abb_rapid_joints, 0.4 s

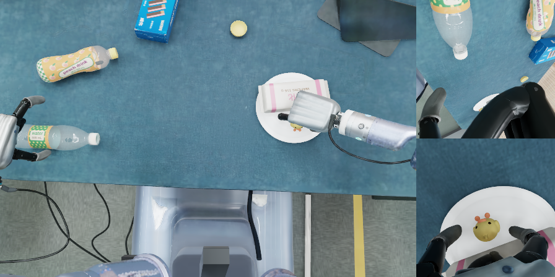R joints 49 -84 -12 -54 -120 61 3, 364 -197 34, 3 -1 -100, 27 96 0, 63, tips 6 85 129, -3 137 144, -12 77 84, -30 81 77, -49 79 77. L joints -2 -67 3 -90 96 90 2, 266 396 181, 39 -53 -75, 90 8 42, 101, tips 7 63 137, 13 155 141, 24 86 75, 39 85 65, 53 88 52. Camera 146 13 849, 19 3 -98, 9 -100 -1
T_ROB_R: MoveAbsJ [48.7,-84.0,-12.4,-54.0,-120.3,61.0,3.4], vmax, fine, tool0;
T_ROB_R: g_MoveTo 63.0;
T_ROB_R: Set_thumb [5.6,85.4,129.5];
T_ROB_R: Set_index [-3.3,136.8,143.7];
T_ROB_R: Set_middle [-12.3,76.5,84.1];
T_ROB_R: Set_ring [-29.8,80.6,76.7];
T_ROB_R: Set_little [-49.4,79.2,77.3];
T_ROB_L: MoveAbsJ [-2.3,-67.3,2.6,-90.1,95.8,89.9,1.6], vmax, fine, tool0;
T_ROB_L: g_MoveTo 101.0;
T_ROB_L: Set_thumb [7.2,62.9,137.4];
T_ROB_L: Set_index [13.3,154.8,140.5];
T_ROB_L: Set_middle [23.7,86.0,75.0];
T_ROB_L: Set_ring [38.5,85.1,64.7];
T_ROB_L: Set_little [52.6,87.7,52.3];

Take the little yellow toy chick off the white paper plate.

T_ROB_R: MoveAbsJ [48.2,-85.6,-12.7,-51.8,-120.5,61.7,3.9], vmax, fine, tool0;
T_ROB_R: g_MoveTo 60.4;
